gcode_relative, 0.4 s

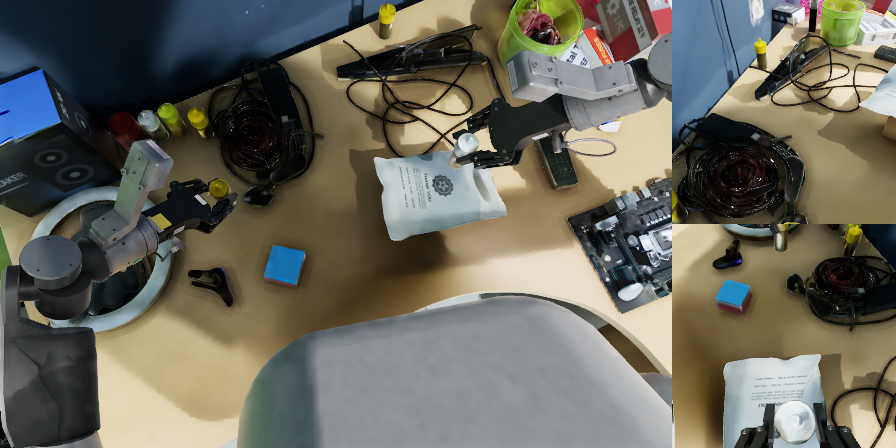R 351 -195 212, 12 72 -68, 99 -16 0, 30. L 393 162 130, 46 -66 -59, -82 -57 0, 29. Camera 110 44 832, 27 -6 -96, -22 -98 0

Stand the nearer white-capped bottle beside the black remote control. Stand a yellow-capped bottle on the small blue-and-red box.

T1 G91 G1 X24.8 Y-94.1 Z-40.3 A-0.3 B-0.3 C-7.1 S13.5
T2 G91 G1 X-67.5 Y-45.4 Z4.1 A0.0 B-0.1 C-15.2 S13.7
